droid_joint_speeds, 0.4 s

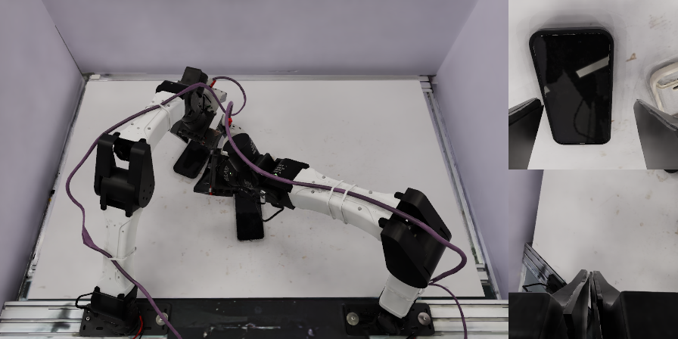R joints 53 100 77 -10 -7 51, 259 129 178, 39 74 -55, 29 -67 -69, 0. L joints -16 133 115 -54 5 9, 468 157 47, 27 -16 -95, -45 -89 3, 85. Camera -153 1 944, 51 0 -86, 0 -100 -1

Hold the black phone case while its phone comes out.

[0.00, 0.01, 0.00, 0.00, 0.00, 0.00, 1.00, 0.00, 0.01, 0.02, -0.02, 0.00, 0.00, 0.00]
